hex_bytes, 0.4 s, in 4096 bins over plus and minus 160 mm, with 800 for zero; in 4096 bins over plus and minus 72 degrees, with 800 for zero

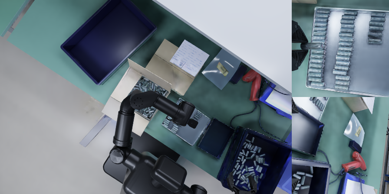R 574 1223 -396, 14 59 79, 98 0 -18, 108. L 206 1373 -58, 1 100 8, -49 8 -87, 13. Camera 1513, 0 100 5, 100 0 0

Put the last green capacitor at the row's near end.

800800800800800800000C6282BA6D8FB866817F15
